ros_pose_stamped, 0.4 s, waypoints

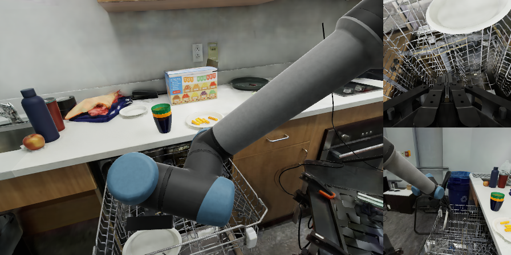R 709 145 -49, 28 -54 -80, 90 43 3, 1. Camera 444 457 366, 39 -80 -45, -91 -41 -7
pose: {position: {x: 0.7088, y: 0.1454, z: -0.0492}, orientation: {x: 0.509, y: 0.799, z: -0.158, w: 0.278}}
gripper: {position: 0.0012}

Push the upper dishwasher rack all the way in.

pose: {position: {x: 0.5979, y: 0.2162, z: -0.0956}, orientation: {x: 0.423, y: 0.793, z: -0.204, w: 0.388}}
gripper: {position: 0.0005}
